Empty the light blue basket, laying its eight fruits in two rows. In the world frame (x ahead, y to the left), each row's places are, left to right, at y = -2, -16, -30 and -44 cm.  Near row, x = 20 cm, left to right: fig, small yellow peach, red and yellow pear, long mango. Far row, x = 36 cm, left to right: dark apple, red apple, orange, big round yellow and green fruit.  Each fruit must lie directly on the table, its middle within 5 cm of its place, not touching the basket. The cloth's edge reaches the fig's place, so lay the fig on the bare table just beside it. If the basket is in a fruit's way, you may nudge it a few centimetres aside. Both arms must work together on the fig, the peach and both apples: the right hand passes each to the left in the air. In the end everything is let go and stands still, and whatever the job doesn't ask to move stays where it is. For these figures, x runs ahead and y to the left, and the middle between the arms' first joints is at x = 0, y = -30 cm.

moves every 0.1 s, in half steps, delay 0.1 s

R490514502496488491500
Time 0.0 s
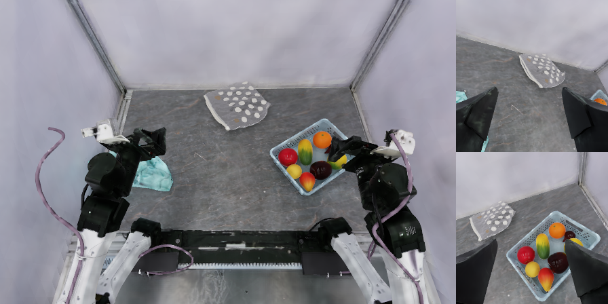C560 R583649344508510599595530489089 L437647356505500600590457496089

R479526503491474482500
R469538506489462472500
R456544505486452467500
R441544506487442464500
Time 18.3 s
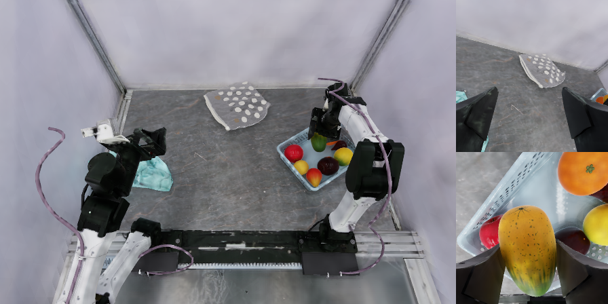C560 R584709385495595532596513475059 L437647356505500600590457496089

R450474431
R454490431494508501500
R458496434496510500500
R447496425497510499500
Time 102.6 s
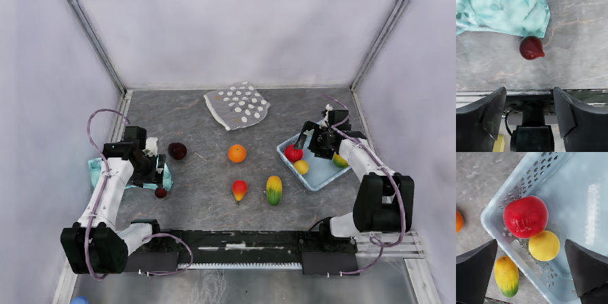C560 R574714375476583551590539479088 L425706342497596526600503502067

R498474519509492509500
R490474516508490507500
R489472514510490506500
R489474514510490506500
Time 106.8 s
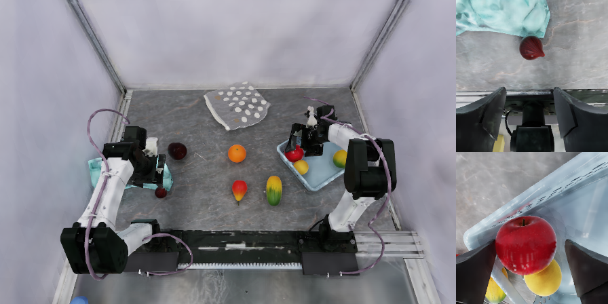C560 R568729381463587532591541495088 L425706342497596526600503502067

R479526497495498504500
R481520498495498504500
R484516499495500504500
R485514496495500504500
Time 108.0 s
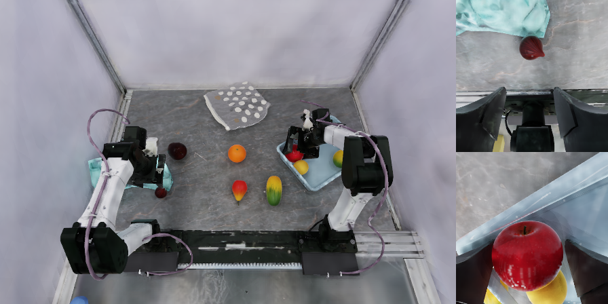C560 R565733381462587530591542494088 L425706342497596526600503502067

R498496501
hold
hold
hold
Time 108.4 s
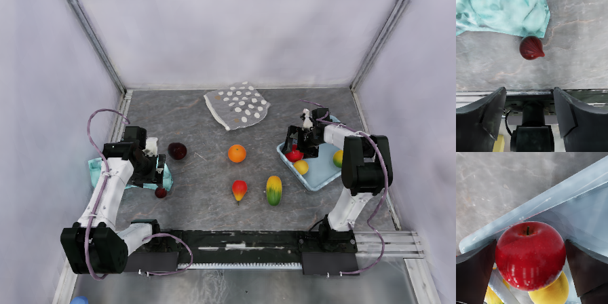C560 R565733381460587530590543495088 L425706342497596526600503502067

hold
R503500501502500499494
R503500501502500499494
R503500501502500499488
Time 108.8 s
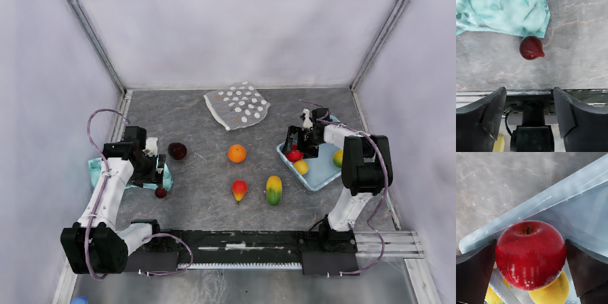C560 R565733381460587529590543495085 L425706342497596526600503502067

R503500501502500499488
R503500501502500499488
R503500501502500499488
R503500501502500499488
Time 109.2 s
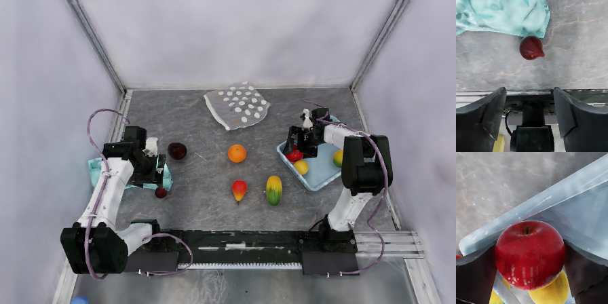C560 R565733381460587529590543495077 L425706342497596526600503502067

R501500502502500499494
R501500502502500499494
R509484500502500499494 L524496509511510490522
R516468501502500499504 L548492517520522482522
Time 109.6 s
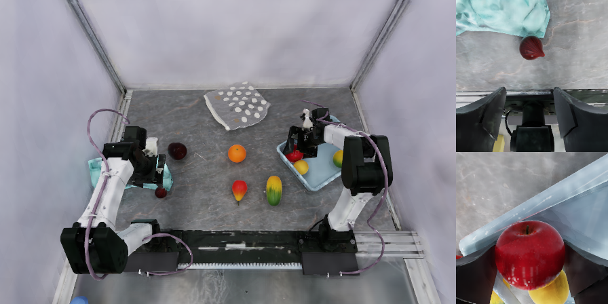C560 R565733381460587529590543495076 L425706342497596526600503502067

R527444501 L569488525530530475516
R533418500 L583488530535536470500
R541396503504498503500 L586492528534536469500
R544388499503496507500 L587494530534538469500
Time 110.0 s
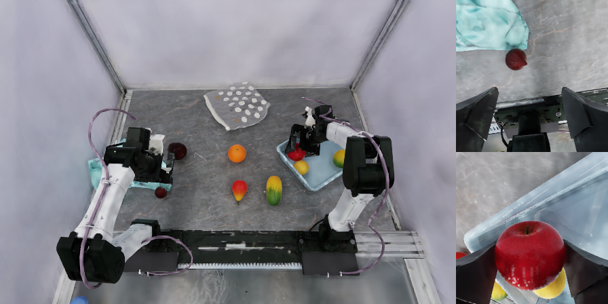C560 R567728381461587529590542494076 L434704346509592538599495489088

R529418491499494507500 L565496525526528475500
R519424480494490512500 L566494526527528474500
R511420473492486517500 L571490528531530472500
R489408472494484520500 L583490531535536470500
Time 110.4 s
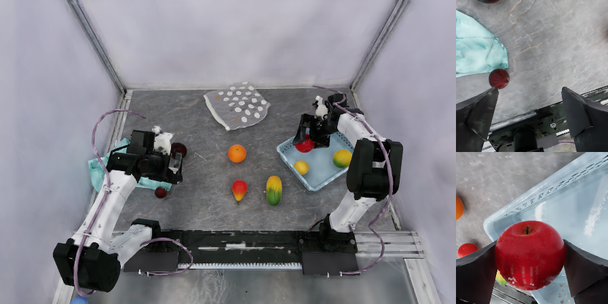C560 R572716383459586530589545495076 L443703349525585547596486475088

R471404472496486524500 L591486532539540466500
R436428464494484525500 L593480538541540465500
R413444457492484526500 L593480538543540464500
R426458466496488520500 L570480531534532473500
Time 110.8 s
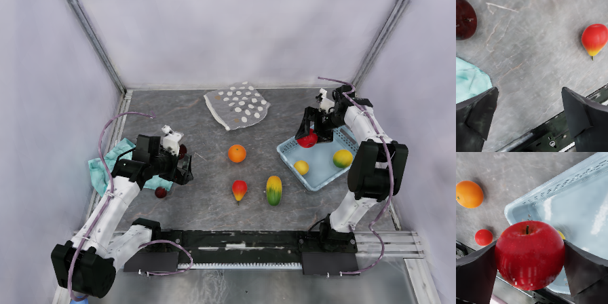C560 R572706383451583528586551498076 L453702353541575552589479459088

R417462470497490521500 L570476531535532472500
R417466475497494521500 L573472532537532471500
R434474478495496518500 L562482524531528477500
R423478477496494520500 L568482523532532474500
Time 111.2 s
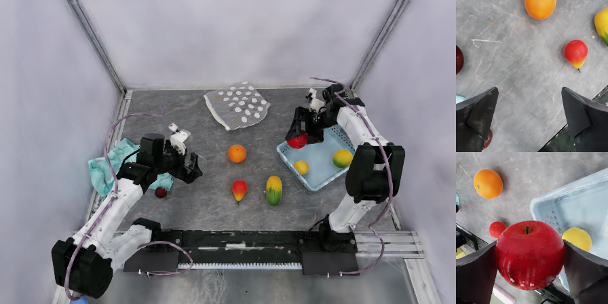C560 R559702379443579523581558503076 L465700358558560555579476443088

R417478479498494523500 L572478526534534473500
R435480484500496518500 L560482520529528477500
R423476483501494522500 L569480520532532474500
R420472485502494523500 L573474523537534471500
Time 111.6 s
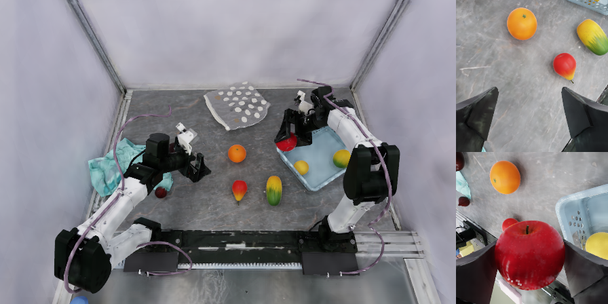C560 R549702377437576518577563504076 L473699361570548554569476432088

R437476488500496520500 L560478518531528477500
R424474485500494522500 L566476518534530473500
R418474486500494522500 L569466520539532470500
R435478489500496520500 L558472515533528476500
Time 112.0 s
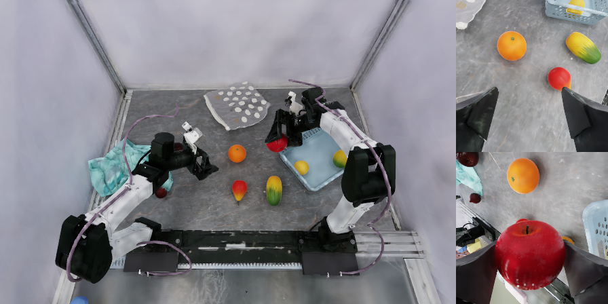C560 R540700375432571516573568506076 L482697364579535550558478422088

R431478484500494520500 L559474512533530476500
R437476488500496520500 L553468508533528476500
R437478488500496520500 L554470507532528474500
R448478489501496517500 L540478501524522480500
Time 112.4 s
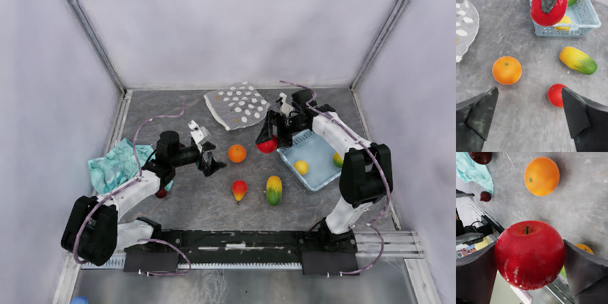C560 R531700374428568514569572507076 L489695368587523544549483414088

R455480490501496515500 L534478497522520481500
R463480493500496513500 L530474497521518483500
R465482492500496513500 L529480495517518485500
R464484490500496513500 L526486494514516487500
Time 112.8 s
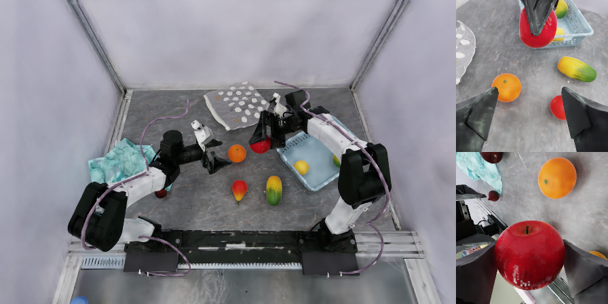C560 R524698373424564513565576508076 L495693370592512538539488409088

R470486492501496511500 L523484493514514487500
R472490491501496511500 L522482494514512487500
R473490490500496509500 L522482494512512488500
R472492491498496510500 L520484495512512488500
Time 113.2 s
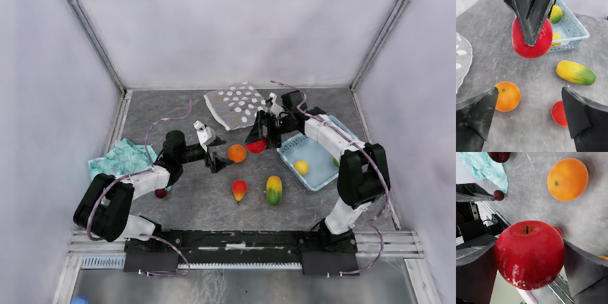C560 R521697372422562512563577509076 L498693370594507534535491407088

R479492492498496510500 L514486493509510491500
R483494492499498507500 L510484493507508492500
R488496494499498507500 L507482492508506494500
R490498494 L506484493506506495500
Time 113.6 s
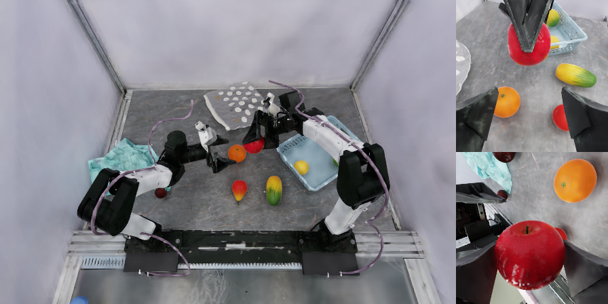C560 R519697372421560512561579510076 L500693371595504532532492406088

R493498494 L506486493505506496500
R493498494 L504488494505506496500
R493498494 L504490494503504496500
R496498495 L503492496
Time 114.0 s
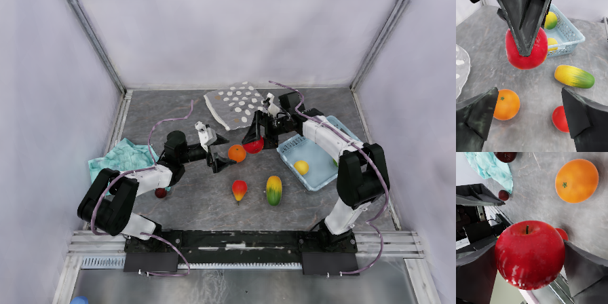C560 R518697372420559512560579510076 L501692370595503531531493405088

R496498497
hold
hold
hold
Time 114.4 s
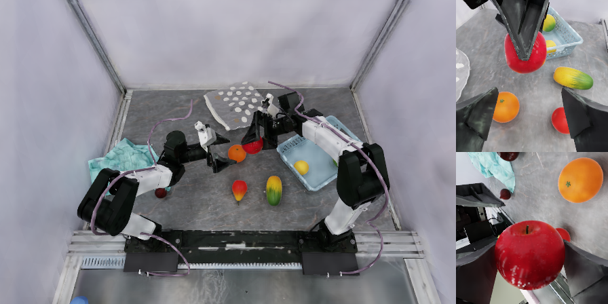C560 R517697371419558511559580510076 L501690370596501529529494405088

hold
L522506509
L544508519
L570512531
L577506541
L570500544504492498500
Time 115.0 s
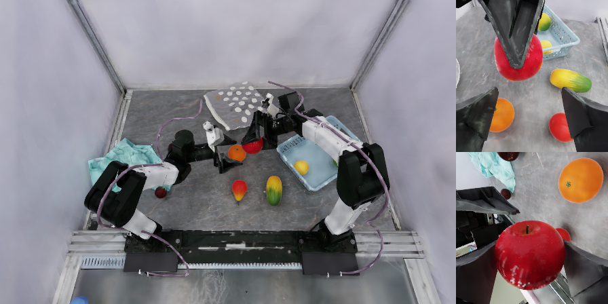C560 R517697371419558511559580510076 L509693370597503525525492404088

L542494538505490497500
L533492533505490497500
L529492528505490497500
L535492528504492498500
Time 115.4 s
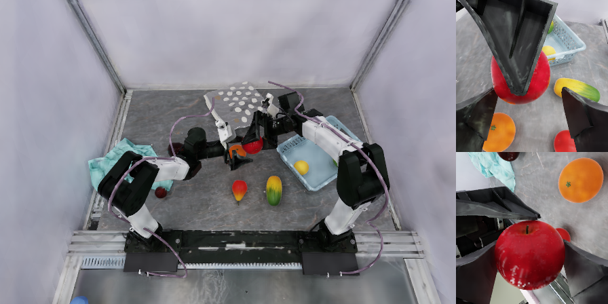C560 R517697371419558511559580510076 L517694373597503526526493404088

L533494524504494498500
L525494524502492499500
L519496522502492499500
L518494520502494499500
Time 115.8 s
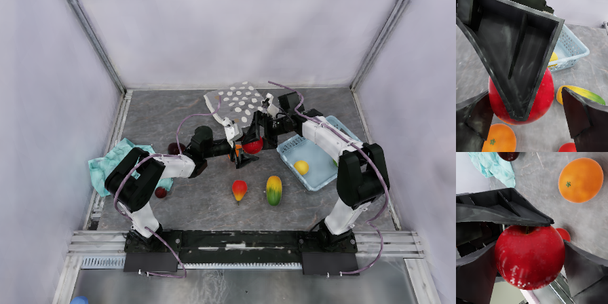C560 R517697371419558511559580510076 L522694375596502526526494404088

L518496520502494499500
L518498520
L515498517500494500500
L509498514
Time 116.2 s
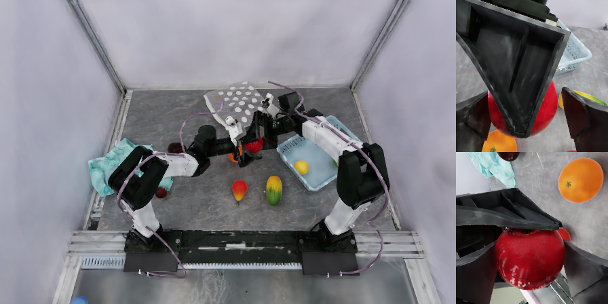C560 R517697371419558511559580510076 L524694376596502527527494404088

L504496514
L502498513
L500498513
L502498513
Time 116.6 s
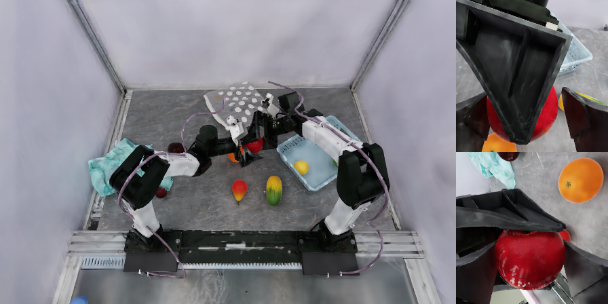C560 R517697371419558511559580510076 L525694376596502527527494404088

L501500511
L499502507
L499506503
L498504501
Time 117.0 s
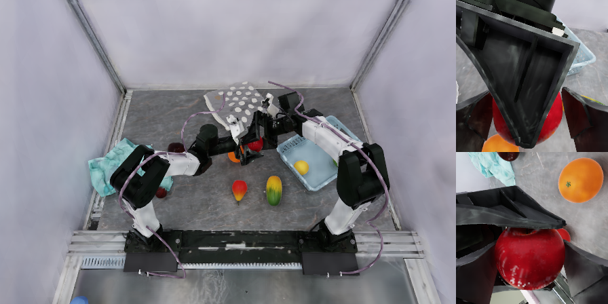C560 R517697371419558511559580510076 L525693378596501529529494404088

L500504500
hold
hold
hold
hold
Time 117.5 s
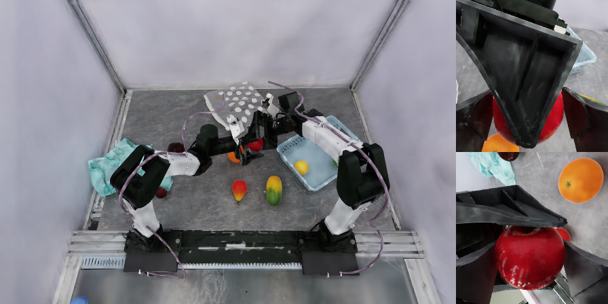C560 R517697371419558511559580510076 L525693378596502529529494405088

hold
hold
L499500498500500500494
L499500498500500500494
L499500498500500500488
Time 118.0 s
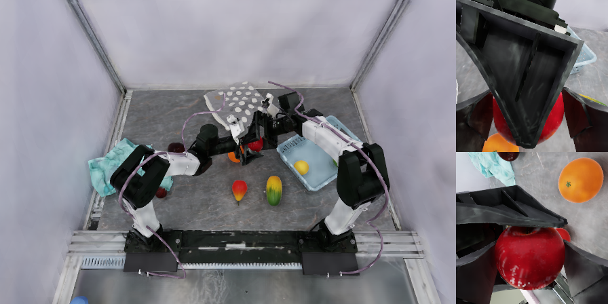C560 R517697371419558511559580510076 L525693378596502529529494405085

L499500498500500500488
L499500498500500500488
L499500498500500500488
L499500498500500500488
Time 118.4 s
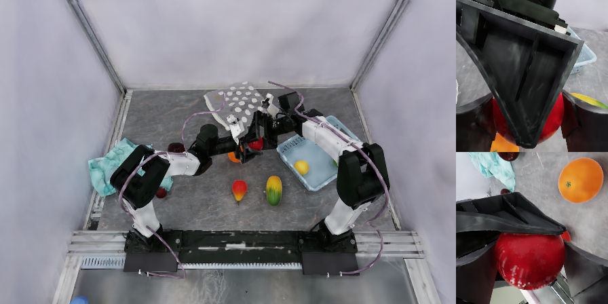C560 R517697371419558511559580510076 L525693378596502530530494405070

L499500498500500500488
L499500498502502499488
L499500498500500500488
L499500498500500500488
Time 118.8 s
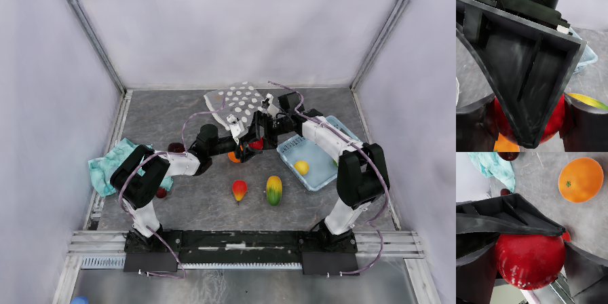C560 R517697371419558511559580510076 L525693378595502530530494405065

L499500498500502500494
L499500498500500500494
R500500500500500500514 L499500498500500500494
R500498500500500500514 L499500498500502500504
